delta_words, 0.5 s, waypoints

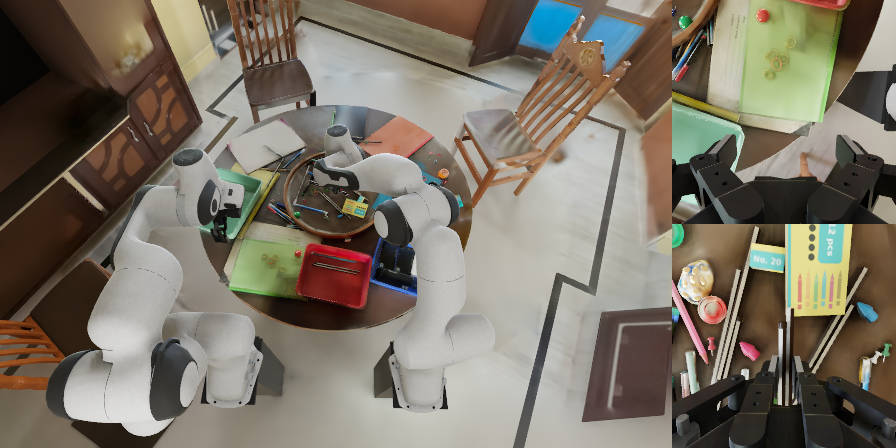R 11 1176 839, 1 100 -1, -37 0 -93, 12. L -327 948 528, 2 100 -1, -1 -1 -100, 85. Camera 1257, 1 87 50, 100 -1 0

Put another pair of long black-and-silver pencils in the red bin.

R right 17 up 29 near 194 tipaway 1 ccw 5 tipleft 1 close 12
